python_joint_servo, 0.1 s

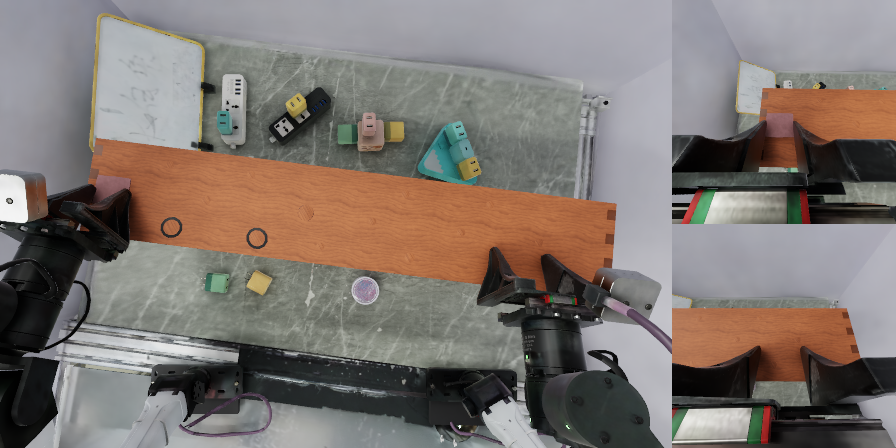R joints 30 61 83 -45 32 13, 292 -237 387, 94 -9 -34, -9 -100 0, 66. L joints 3 72 90 -40 7 4, 365 306 388, 92 -8 -38, -9 -100 -1, 44. Camera 298 8 853, 7 -1 -100, 2 -100 1
right.servo_j([0.516, 1.072, 1.440, -0.791, 0.561, 0.233])
right.gripper.move(0.066)
left.servo_j([0.046, 1.254, 1.564, -0.703, 0.126, 0.068])
left.gripper.move(0.044)

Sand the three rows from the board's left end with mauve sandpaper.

right.servo_j([0.517, 1.089, 1.425, -0.891, 0.551, 0.232])
left.servo_j([0.093, 1.153, 1.523, -0.763, 0.198, 0.086])
left.gripper.move(0.029)
